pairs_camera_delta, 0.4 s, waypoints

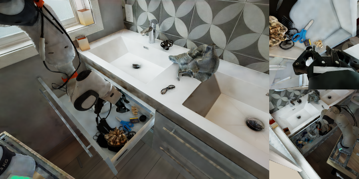R -43 101 794, 51 49 71, -4 -81 58, 49. Camera 447, -5 -71 -70

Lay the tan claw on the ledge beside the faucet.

position x=+16 y=+15 z=+26 rotation rx=-3.2 ry=+0.5 rz=-3.9 grip=-1
